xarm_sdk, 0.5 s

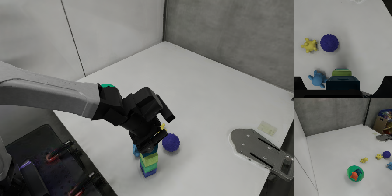R 382 -205 221, 48 -20 -85, -37 -93 1, 46. Camera 172 -414 721, 52 51 -69, 70 -71 0
arm.set_servo_cartesian([381.9, -205.2, 221.2, 179.4, -31.6, -21.1])
arm.set_gripper_position(523)

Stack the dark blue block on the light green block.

arm.set_servo_cartesian([385.9, -205.6, 209.7, 180.3, -31.4, -21.5])
arm.set_gripper_position(0)
